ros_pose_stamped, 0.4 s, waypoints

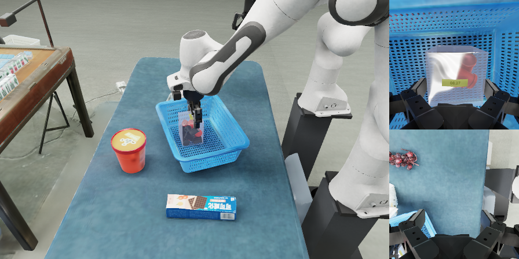R 330 -244 309, 1 1 -100, -100 -2 -1, 85. L 531 25 106, 0 -5 -100, 30 -95 5, 85. Camera 474 871 765, 5 -76 -64, -100 -7 1
right_pose: {position: {x: 0.3300, y: -0.2440, z: 0.3089}, orientation: {x: -0.713, y: 0.702, z: 0.002, w: 0.007}}
right_gripper: {position: 0.0849}
left_pose: {position: {x: 0.5306, y: 0.0246, z: 0.1056}, orientation: {x: 0.988, y: 0.152, z: -0.004, w: 0.025}}
left_gripper: {position: 0.0848}

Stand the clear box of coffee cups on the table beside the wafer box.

left_pose: {position: {x: 0.5427, y: 0.0228, z: 0.0947}, orientation: {x: 0.989, y: 0.148, z: -0.003, w: 0.000}}
left_gripper: {position: 0.0850}
